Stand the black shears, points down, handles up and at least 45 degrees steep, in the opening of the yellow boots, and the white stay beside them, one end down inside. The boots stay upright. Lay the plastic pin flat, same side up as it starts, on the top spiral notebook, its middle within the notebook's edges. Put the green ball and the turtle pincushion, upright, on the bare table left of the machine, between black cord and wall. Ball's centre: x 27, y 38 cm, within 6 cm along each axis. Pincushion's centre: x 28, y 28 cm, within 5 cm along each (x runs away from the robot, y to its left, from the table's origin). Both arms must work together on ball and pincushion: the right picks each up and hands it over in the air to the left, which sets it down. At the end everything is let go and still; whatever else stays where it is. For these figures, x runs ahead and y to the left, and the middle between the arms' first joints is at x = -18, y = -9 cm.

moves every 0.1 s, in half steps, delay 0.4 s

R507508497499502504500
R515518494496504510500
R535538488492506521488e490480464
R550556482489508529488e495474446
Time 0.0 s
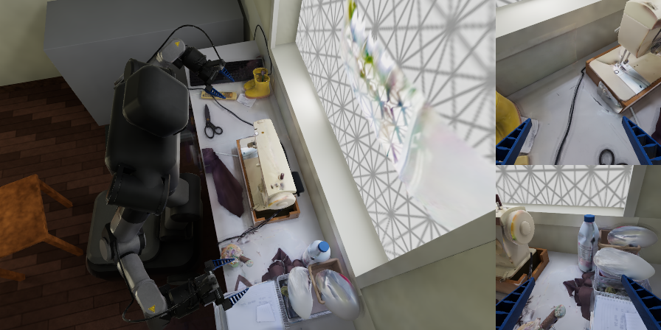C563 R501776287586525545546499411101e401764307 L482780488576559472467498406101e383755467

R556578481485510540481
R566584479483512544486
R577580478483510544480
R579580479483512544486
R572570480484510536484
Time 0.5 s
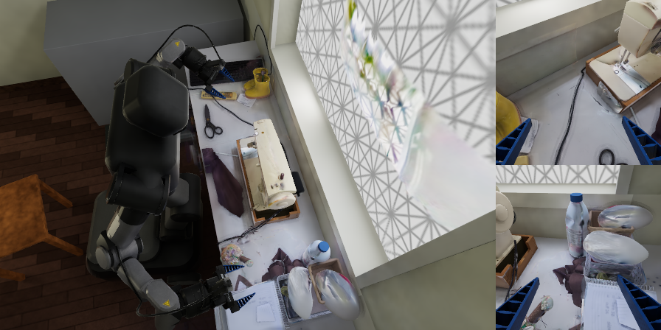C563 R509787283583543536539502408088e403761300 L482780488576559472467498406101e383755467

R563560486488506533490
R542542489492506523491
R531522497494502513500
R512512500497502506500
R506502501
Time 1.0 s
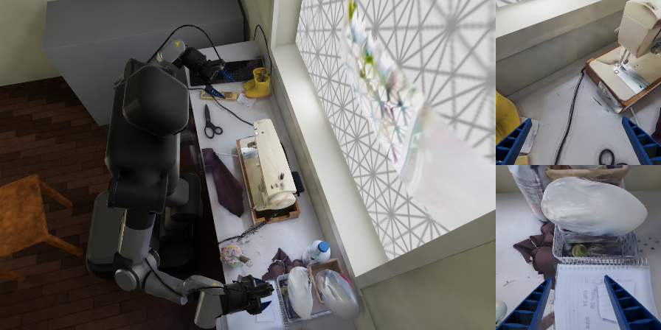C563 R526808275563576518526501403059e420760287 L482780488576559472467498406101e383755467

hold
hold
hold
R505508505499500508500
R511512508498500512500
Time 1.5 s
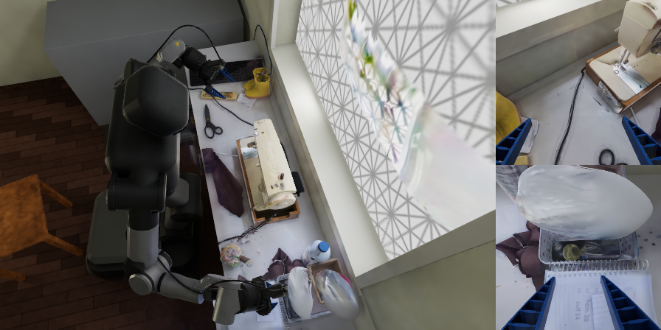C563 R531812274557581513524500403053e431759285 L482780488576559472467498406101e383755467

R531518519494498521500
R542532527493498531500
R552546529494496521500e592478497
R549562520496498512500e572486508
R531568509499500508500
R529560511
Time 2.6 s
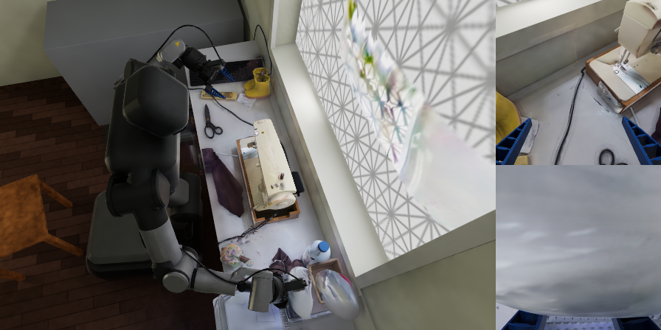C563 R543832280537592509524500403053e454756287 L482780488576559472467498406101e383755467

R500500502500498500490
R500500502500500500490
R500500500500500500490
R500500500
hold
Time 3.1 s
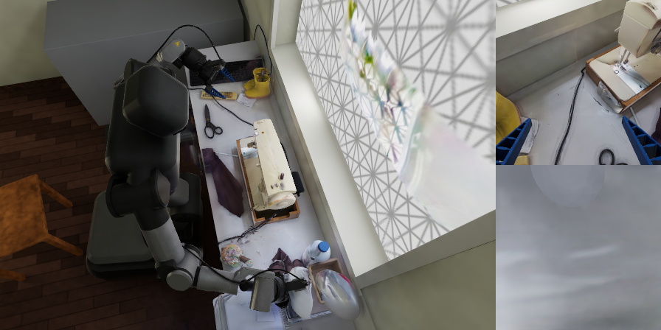C563 R544834280537592510524500403031e456757289 L482780488576559472467498406101e383755467

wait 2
R502486500500500498490
R504474501501500496490
R500460498502500490490 Le478472512
R497452495502502488490 Le473464518
R479452490502502490490 L494506499
R467452488501500492490
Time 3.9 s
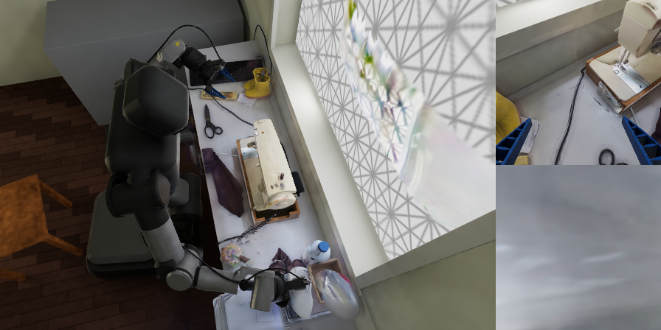C563 R544833281538592510524500403031e455757288 L482780488576559472467498406101e383755467

R448456485 Le482472513
R438456486 Le479466515
R432460521507498507490 L496504499
R430464557512496514490 L500500498
R431466584515494517490e466474472 L503498484498504498500
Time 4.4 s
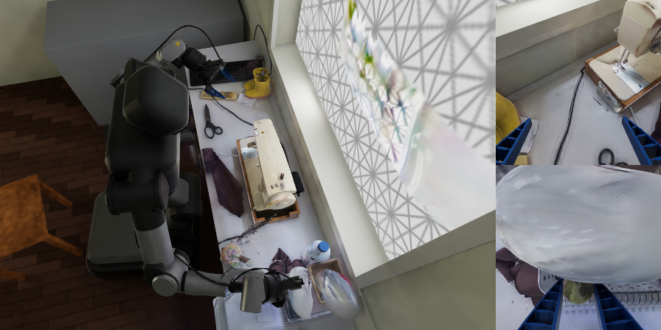C563 R539819280546588512524501403031e444756283 L483780488577558472467499406101e380751469

R429466596517494517490e471466467 L501496472498510498500
R423470597517492519490 L500496437496522497493e490482509
R425470599517492519490 L501494409495530495493e490482511
R430468602517492519490 L499494386493538493489
R434468607519492517490e499476480 L499492374491542492492
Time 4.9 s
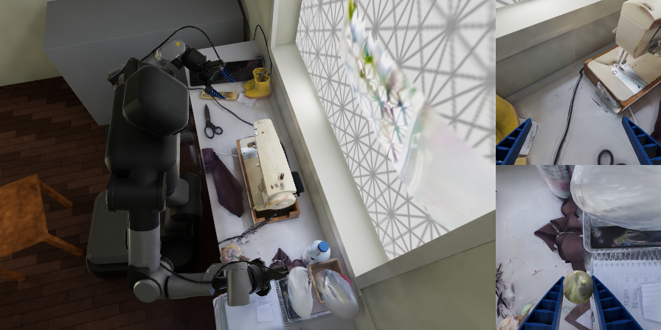C563 R521810296535591524525515404031e434753279 L482780486576558469464498407101e378748470

R441466610519492517490e508470475 L500490368491544492489
R440470604515492519490 L500490368491544492493e519494530
R451466611515492517490 L500490368491544492489e526494539
R458464617518492515490e542498501 L498492368491546492492
R465464622518492513490e555494501 L500490366489546492489
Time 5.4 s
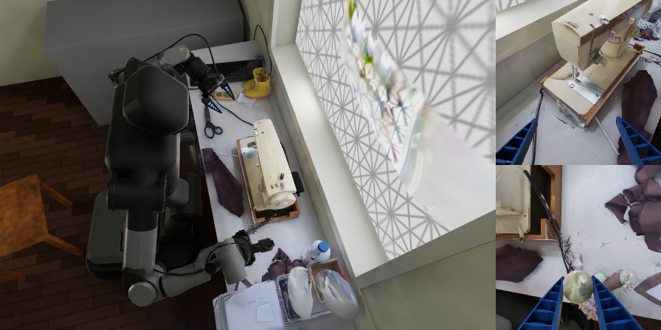C563 R505802321519590540526535410031e433750276 L482778460565552445437496422086e380748472

R468466616514492514490 L498490368491544492493
R473464623516492513490 L498490380493540493491e571514534
R479462628516492513490 L498492392493536493494e574512533
R479462628516492513490e582508542 L496496426494526497495
R481462627516492513490e582500542 L498496453496516499500
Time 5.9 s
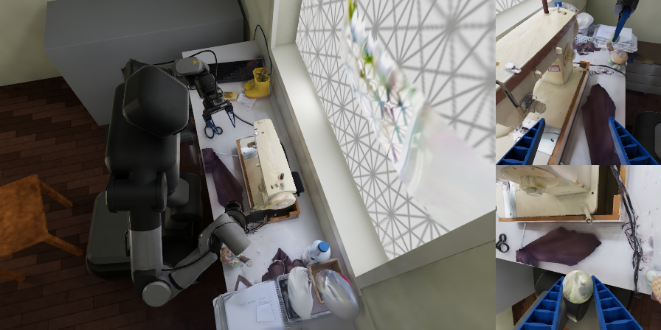C563 R493794350502584554523552418031e442749276 L482776426541543419411498454070e390752478

R480468608512492512490 L497500479498506500500
R481470602512494510490 L497502493
R488478571509496506490 Le496486513
R492486545508498503490e534480506 Le498484514
R499494520e524476490 L496502499
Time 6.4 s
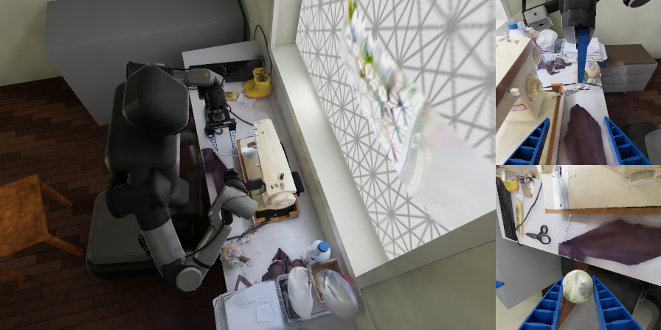C563 R487785382488575565518566427031e460753287 L482774406522538410403501477061e405756483

hold
hold
hold
hold
hold
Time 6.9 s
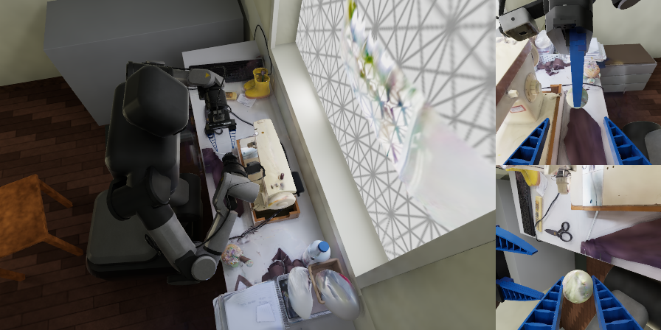C563 R484781395484570569517571432031e468753294 L482774406521538410403501477061e405755484

hold
hold
L502506486
L507514473
L511522447
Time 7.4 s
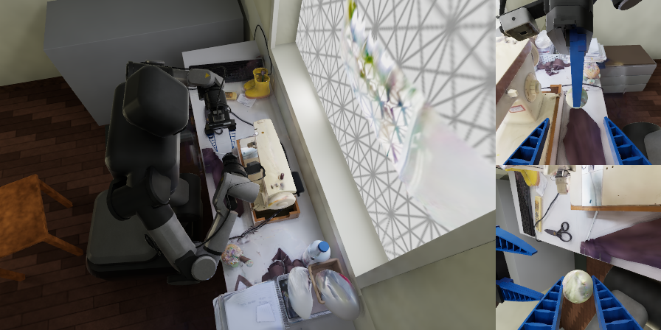C563 R484781395484570569517571432031e468753294 L482774406522538410403500477061e405755484

L515530432
L510522441
L509512461
L507506483500500500460
L503502494500500500460
L502500498500500500474
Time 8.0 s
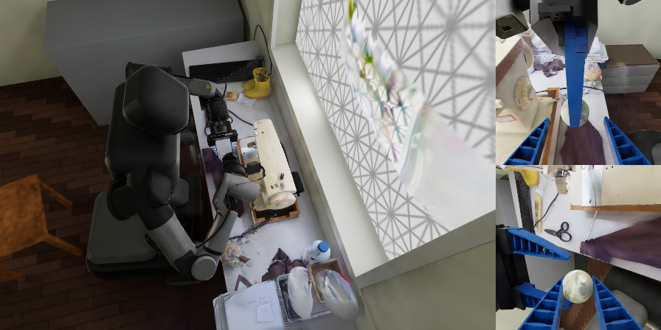C563 R484781395484570569517571432031e468753294 L484780395522538410403500477061e408759481

L500500498500500500490
L500500498498500500490
L500500498498500500490
L498498500
hold
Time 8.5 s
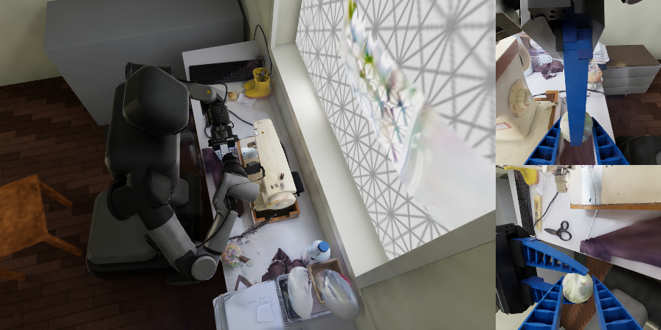C563 R484781395483570569517571432031e468753294 L485781392522538410403500477031e410761479

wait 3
R502500500500500500529
R502500500500500500529
R498500500500498500519
hold
hold
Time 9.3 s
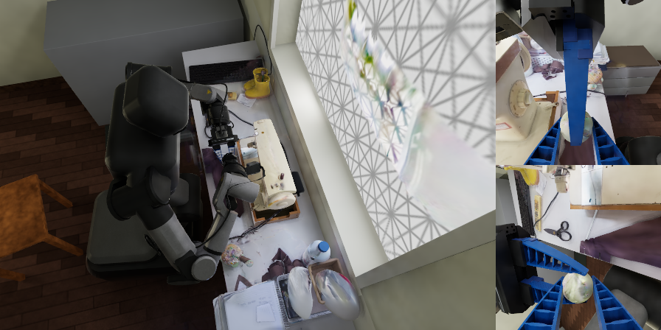C563 R484781395484570569517571432035e468753294 L485781392522537410403500477031e410761479

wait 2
R502492490 L500500514
R506486479 L495500528
R514476452501496496500e506450450 L489504563
R517470432501490494500e501434433 L485504591502498502490
R524498427505470481500 L491508616505482507490
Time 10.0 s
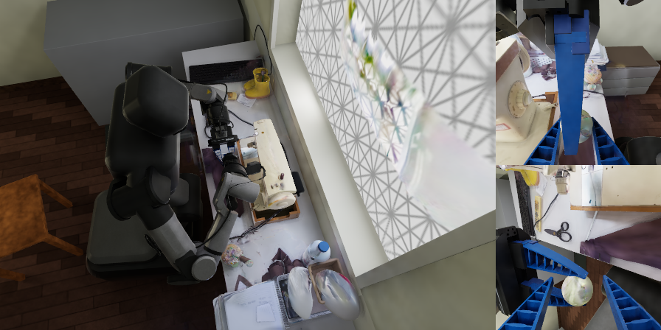C563 R484781395483570569517571432058e468752293 L485781392522537410403500477031e409761479

R523526433513452470500 L497510629507468509490
R517544432515444470500e494478477 L502514636510458514490
R517546432515440468500e505474485 L506516637510452516490
R520550430514438466500 L508516633510452514490
R518548430515438468500 L511518632510450514490
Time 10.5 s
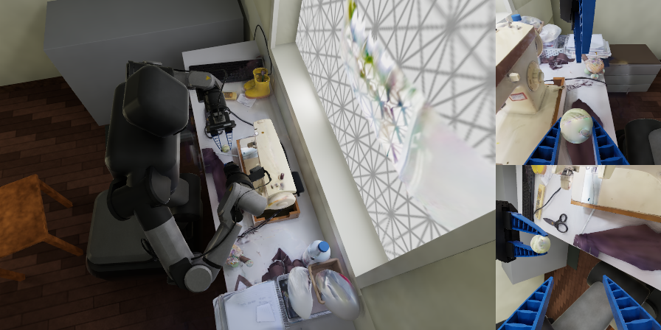C563 R487777382478569569538571441058e468744283 L482781412528538412405499470031e400753483

R517544436515438468500 L518522623510450514490e466486482
R519544436516438466500e526476502 L525530618510452514490e482496487
R519544434516438466500e531456495 L540538610508454512490
R520546426512440467500 L547546605508454513490
R524542419509442469500 L560556593508456513490
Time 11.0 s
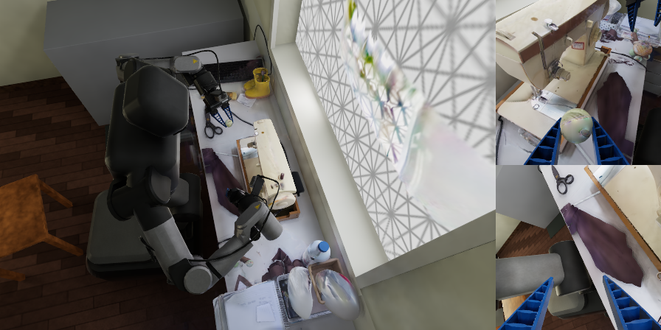C563 R491789364460569561581557489058e469740282 L485786446555551434427492433031e384743481

R525536413507446469500 L569562585508458512490
R529530401503452470500 L574564577509460510490
R530528393501454470500 L576564578509460510490
R536524384499458471493 L579564576508460512490
R535522378496460473493 L579564576508458512490
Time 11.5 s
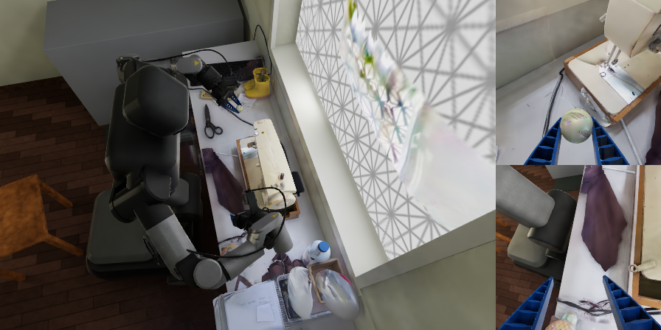C563 R496800345452575545585526546058e475732282 L496798474570563466464491407031e386745481

R533518388496466475492 L578566570507462509490
R529514401498470477500 L574566565507466507490
R519512432498480486500e496470487 L561570549503476505490
R512508455497490491500e501470492 L551574533500488502490
R506502477497494495500 L537572522
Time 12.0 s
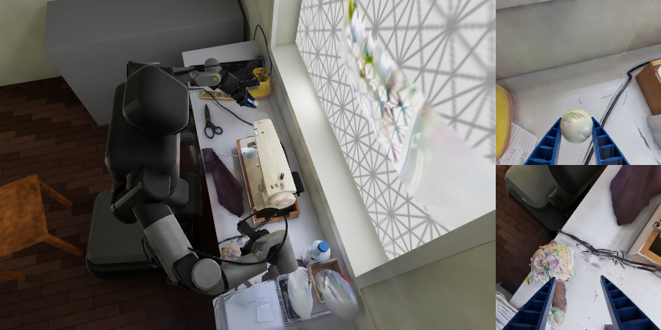C563 R505807317459587527562505578051e475724278 L515817496569572500503497400031e404756482

R501498492 L528564513
L515546505
L508528501
Re506482501 L506510499
Re506482501
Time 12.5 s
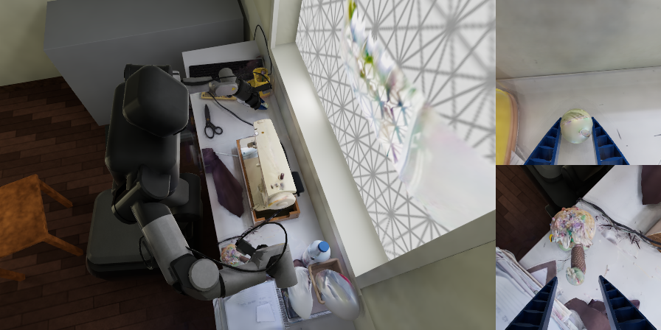C563 R508809305464591521551500586048e474719275 L527836507566575512518500402031e422764477

R501498494
R500500498
hold
hold
hold
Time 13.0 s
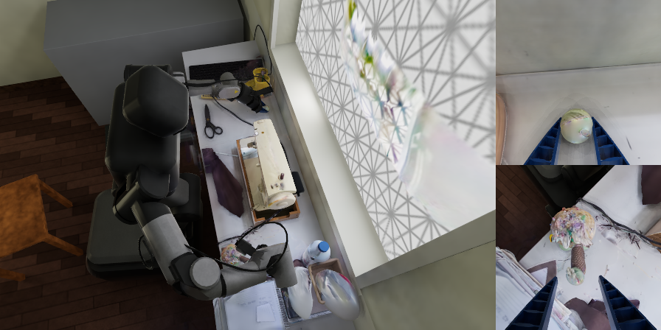C563 R508809304465591520551500586048e475717275 L528841507565575512518500402031e426764476

hold
hold
hold
R498512502 L500500500500500500522
R495524505 L500500500500500500522
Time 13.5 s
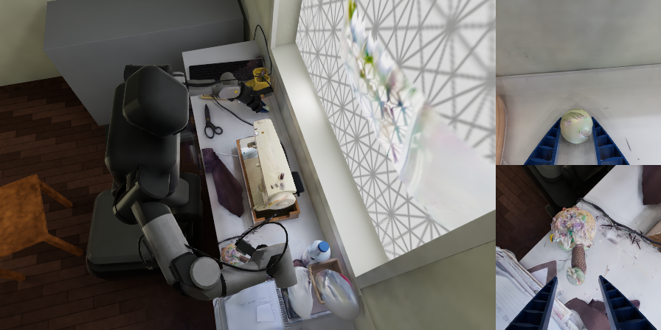C563 R508809304465591520550500586048e475717276 L528841507566575512518500402031e427764476

R484550510 L500500500500500500515
R477572514
R469576515 L492486499
R467570517 L484470497
R476550512 L466444498
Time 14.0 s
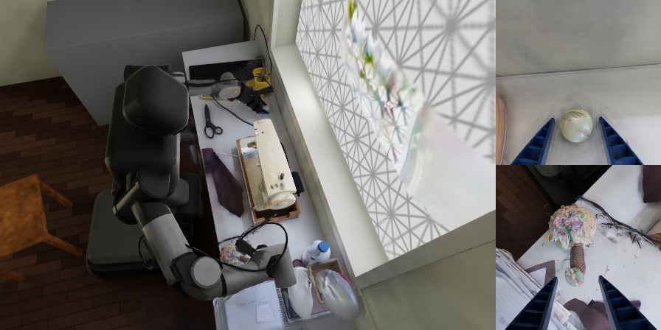C563 R508812305466592521551500586048e475718276 L529841507566575512518500402051e426764476

R483534507 L453422500
R491516503e505498505 L459434503
R494506501e508492503 L471456503
R500500498500500500460 L483480503
R502500500500502500460 L493494505
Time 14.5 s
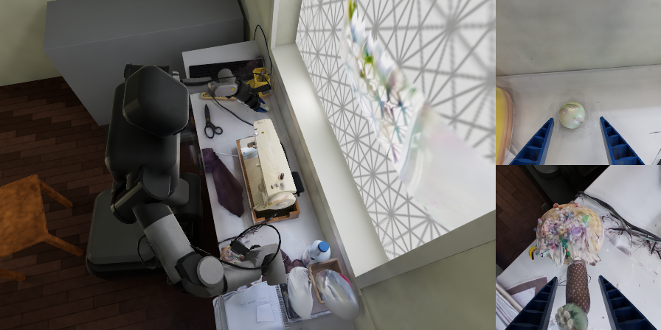C563 R503828308465591520551500586048e475726278 L525832505566574511518498402052e420764477

R500500500500502500467 L495500505
R498500500500500500474 L497500504
R498500500500500500475 L497500504
R500500502500500500475 L497500504
R500500500 L497500504
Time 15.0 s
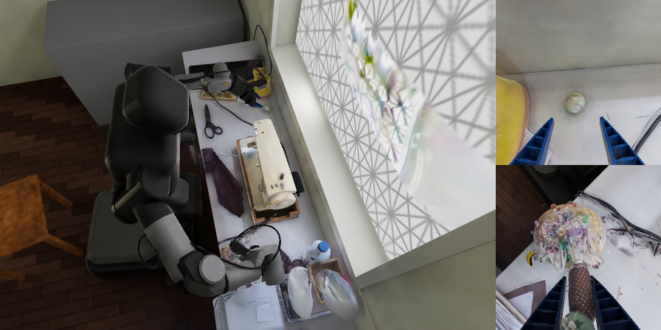C563 R502829308465591521551500586027e475725278 L520824505566574511518499402052e413762478

hold
hold
hold
hold
R494486501497510504490 L493490491500506498500
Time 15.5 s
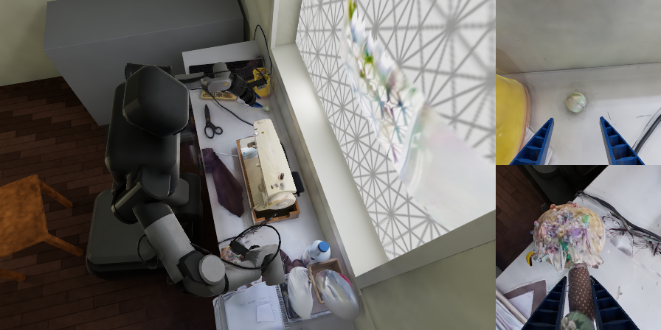C563 R502829308465591521551500586026e475724278 L520824505566574511518499402052e412761479

R488472500493518507490 L487482482500512498500
R474438500486538512490 L468460460499528496500
R465412502479556515490 L453442441497542491500
R465410527482556513490 L440430431498548489500
R471420554484554510490 L434426424496552489500
R481442592490546500490 L430422421496554489500
R488462618495538495490 L430420421496554489500
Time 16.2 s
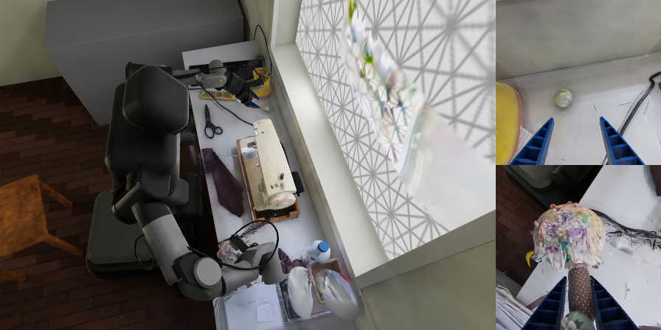C563 R497820309463590521569511571026e473720275 L516818499569572500502498400052e406757482

R488470634497536493490 L435426418496554489500
R489474638497534491490 L439430417496554489500
R487472640499530492490e534532528 L446440408493552491509
R485470637499530492490e542542539 L456450401491548490509
R483462639506526487490 L462464390491548490516
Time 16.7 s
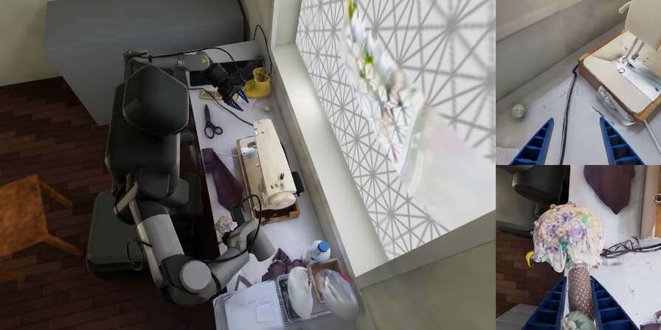C563 R491805332473592527595521524026e471710272 L497796475565563459448498415052e391742488

R479456636511518482490 L469474383489546492512
R481454625513512480490 L475484372487546494520
R479454612513506480490e540544561 L479492369487544494515
R485466579511502486490e526538549 L482494377489540492519
R485478552510500491490 L484496388489536492513
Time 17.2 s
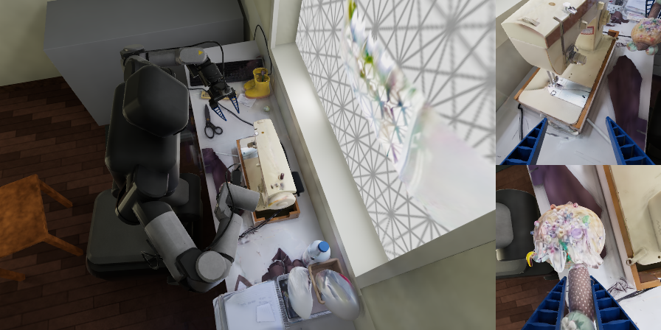C563 R488798363489594532599513497026e480716280 L486785451547556431418499443068e390740489

R494492521 L489496419490526496511
R496496510 L494496448494516497505
L500498478498506498500
L499498492
hold
